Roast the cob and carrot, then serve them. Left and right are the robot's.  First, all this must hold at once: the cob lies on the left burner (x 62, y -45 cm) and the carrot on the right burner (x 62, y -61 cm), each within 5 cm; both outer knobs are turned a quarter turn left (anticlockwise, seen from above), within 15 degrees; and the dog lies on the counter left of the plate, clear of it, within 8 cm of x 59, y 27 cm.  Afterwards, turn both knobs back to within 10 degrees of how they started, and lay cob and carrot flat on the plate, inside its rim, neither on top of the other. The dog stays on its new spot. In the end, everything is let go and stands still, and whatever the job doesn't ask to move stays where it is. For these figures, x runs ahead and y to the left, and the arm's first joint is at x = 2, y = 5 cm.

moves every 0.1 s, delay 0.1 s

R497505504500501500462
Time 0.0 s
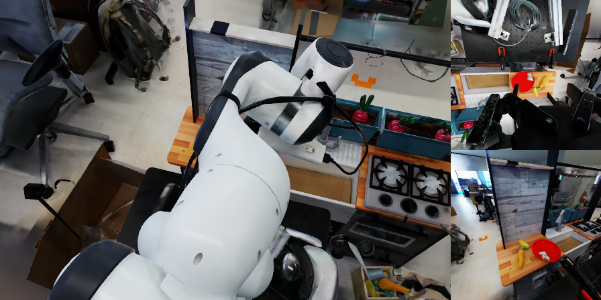C559 R527692371478597510405476520087e485602262

R495511507500502499462
R488526517501504498465
R480539527501506497474
R471554536500508497484
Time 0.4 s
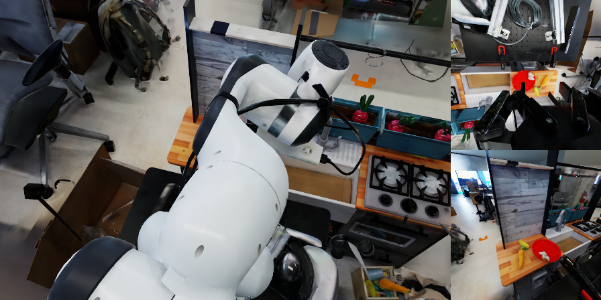C559 R526695373479597512405477521061e486601264

R466564542500509496492
R465570545499510496500
R465573546499511496500
R467573546499511496500
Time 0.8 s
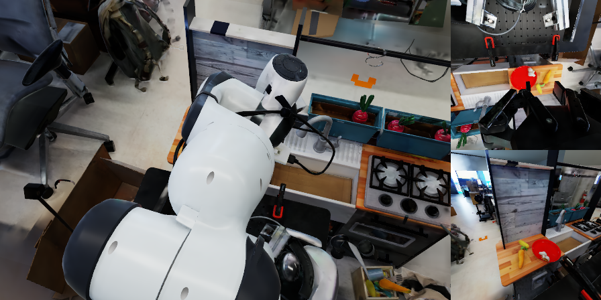C559 R517712385485598515406481529048e490596276

R467574547498511496500
R468575547498511496500
R467575549498511496500
R467576552498511496500
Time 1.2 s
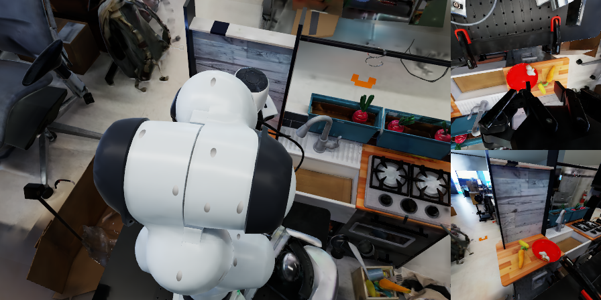C559 R506735398493598517409486539048e494593307

R467577554498512496500
R467579555498512496500
R467580555498511495500
R470580555499511494500
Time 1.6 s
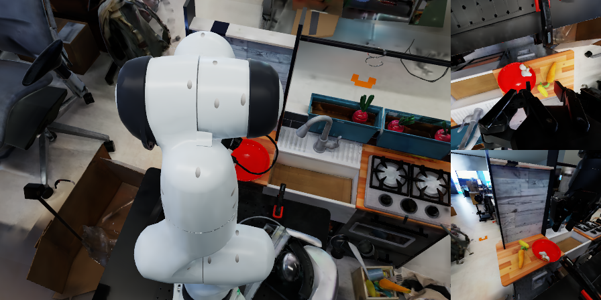C559 R495755412498599516414490549049e492601337

R472580555499511494500
R473580555499511493500
R474579555499511493500
R476573552500510493500
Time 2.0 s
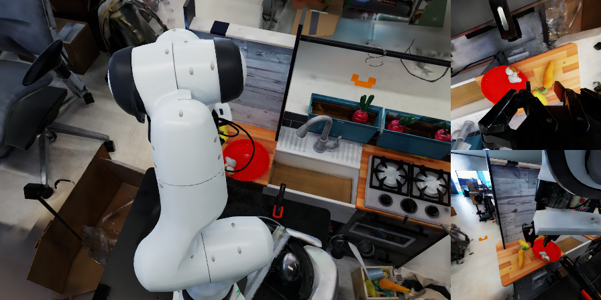C559 R486774423503599514418495557049e482616358

R478568549500510494500
R484553538500508495500
R490540529499506496500
R497524519499504497500
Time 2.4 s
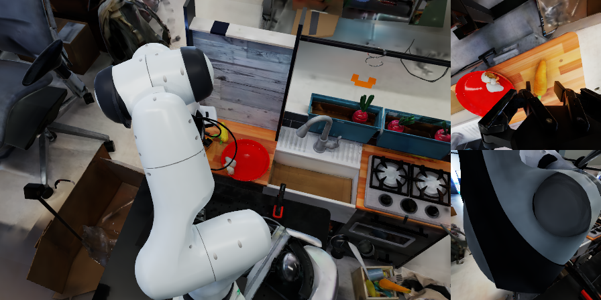C559 R478793436510599514423498564049e470634369

R501511511499503498500
R502504506498503499500
R502501502498502499500
R501500500498502499500
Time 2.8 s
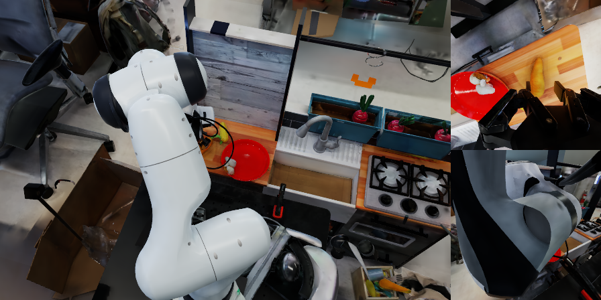C559 R478796439511598515424499565049e467639371

hold
R500501498
hold
hold
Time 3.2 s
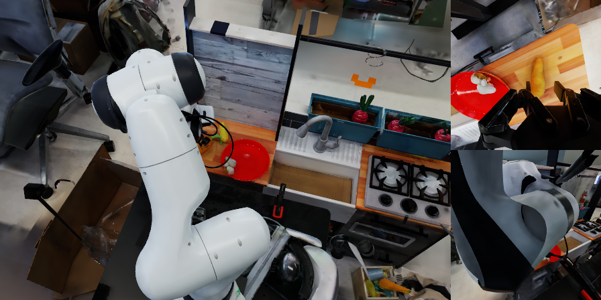C559 R479796439512598513425500566049e467639371

hold
hold
hold
hold
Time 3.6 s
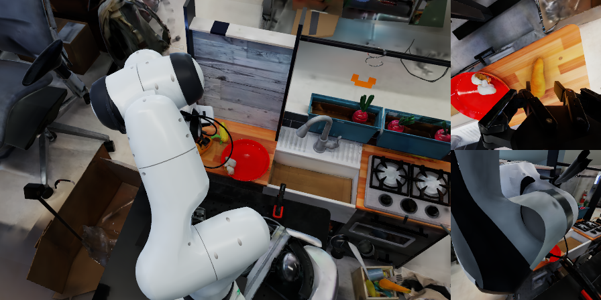C559 R479796439512598513425501566049e466640371

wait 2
R500504500
R500508501501501500500
R500518502501502499500
R501527503502502499500
R501534504503502499500
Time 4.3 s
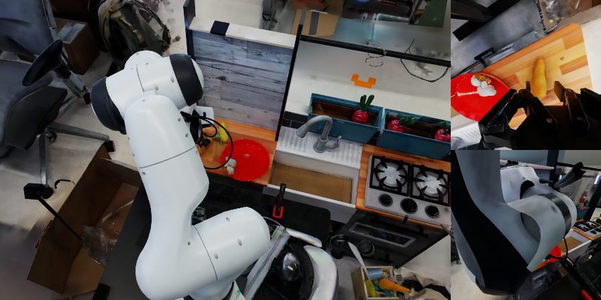C559 R479798439513598512426501567049e466642371

R501537505504501499500
R500534506504501499500
R498529506503500500500
R496520506
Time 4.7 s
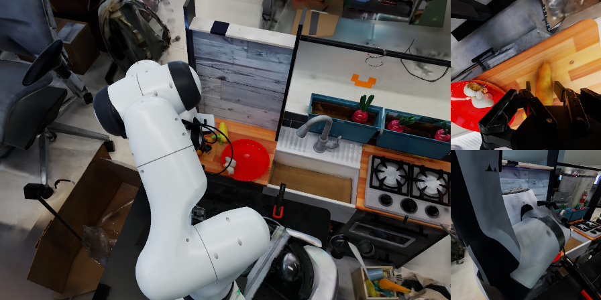C559 R481809438515598512427503568049e464650374

R495512506
R495506505503500501500
R495503504503500501500
R496501503
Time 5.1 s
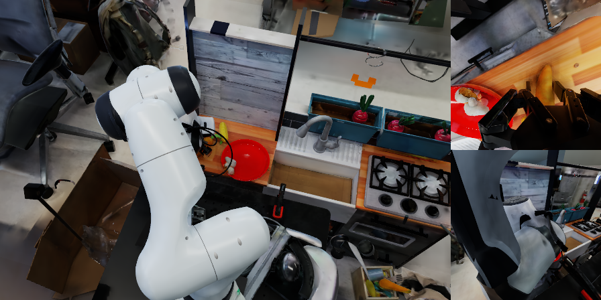C559 R480812439515598513427503568049e463654375

R496501502
R496501502
R497501502
R497501500
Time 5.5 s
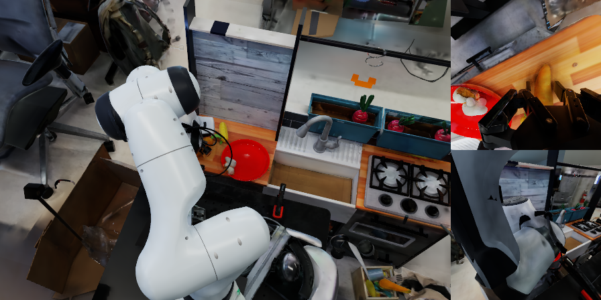C559 R480812440515598514427502568049e463654375

R498501499
hold
hold
hold
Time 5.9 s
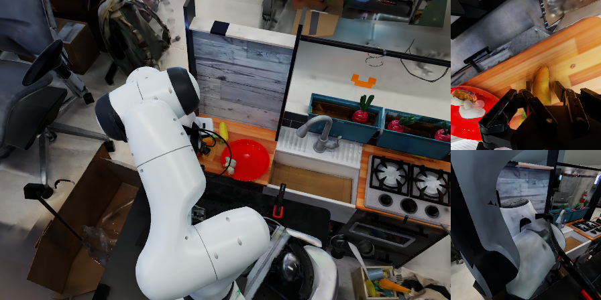C559 R479812440515598515426501568049e463655375

hold
hold
hold
hold
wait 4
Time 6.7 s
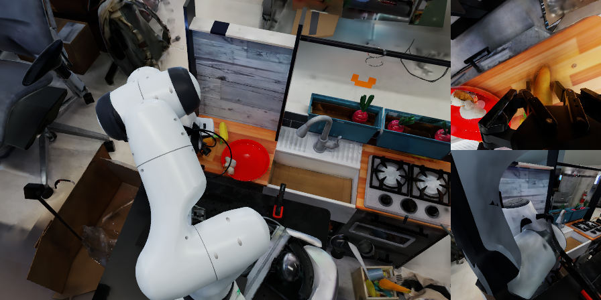C559 R480813440515598515427500568049e463655375

hold
R499498500500500500460
R500498500500500500460
R500498500499500500460
R500498500499500500465
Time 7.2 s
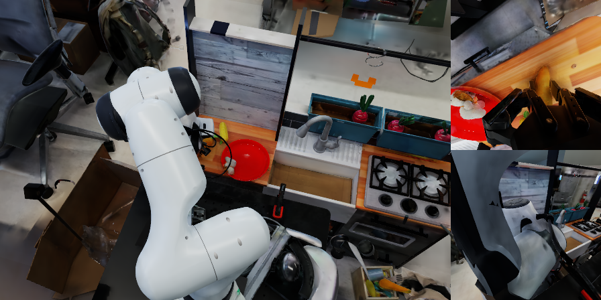C559 R479812440515598515427500568031e463655375

R500499499499500500473
R500499499499500500482
R500500499499500500482
R500500499499500500482
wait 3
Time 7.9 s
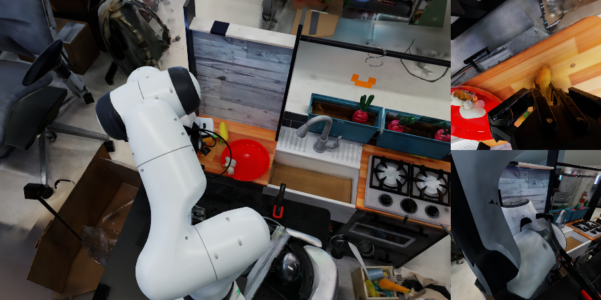C559 R479812440515598515427500568019e464655375

hold
hold
hold
R501496500
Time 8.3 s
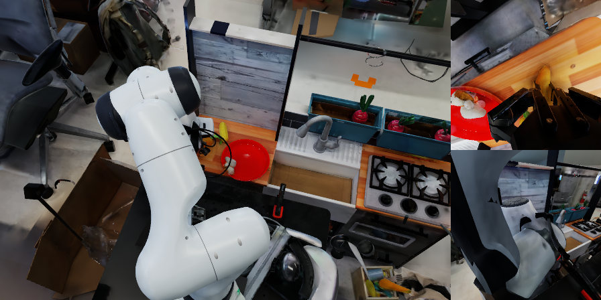C559 R479812440515598515427501568019e464654375

R501492501
R501480500
R501469500
R503453499
R504441497
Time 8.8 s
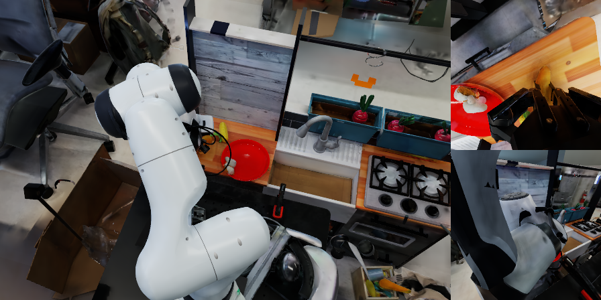C559 R479808441514598515427500569019e464650374

R515439490499500500490
R525441483498500500490
R546457472496501502490
R562471465495502503490
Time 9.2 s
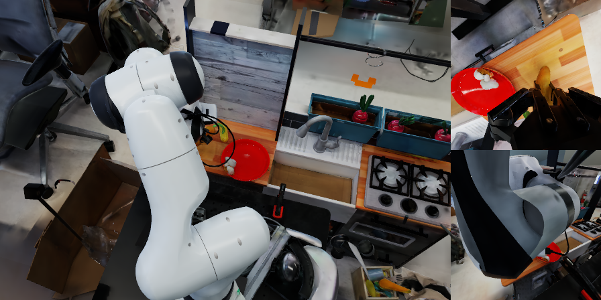C559 R484790439513598513428500570019e470636370

R577486460495503504490
R583495458495503505490
R583499460496503506490
R581500463497503506490
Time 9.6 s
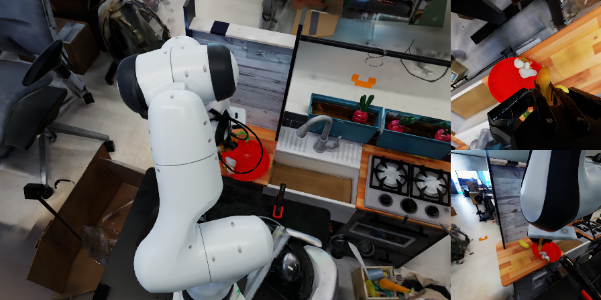C559 R510788425509599505432502573019e487628368

R580499466498503505490
R579499468498503505490
R579499470499503503490
R580500472500503502490
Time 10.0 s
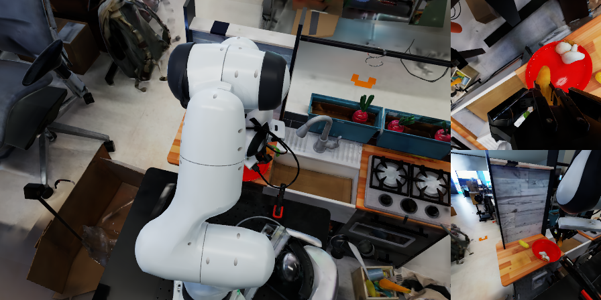C559 R533788414504600502435501576019e506626366

R582500475502503500490
R583500478503503498490
R586500484504504496490
R589501488505504495490
